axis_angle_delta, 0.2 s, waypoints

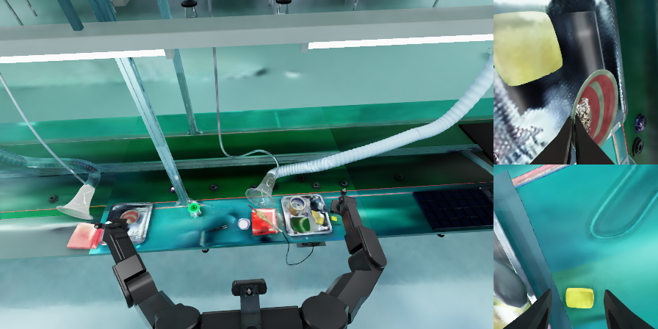R 542 -505 38, 19 1 -98, -34 -94 -7, 47. L 537 634 71, 65 11 -75, 75 -26 61, 3. Camera -55 2 1228, 63 -2 -77, -6 -100 -2

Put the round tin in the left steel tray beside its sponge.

right position: -0.6 0.1 -1.4; rotation: 0.98 0.17 -0.05 0.4; gripper: 4.7
left position: -0.9 -0.8 -2.8; rotation: -0.71 -0.01 -0.70 1.2; gripper: 0.0
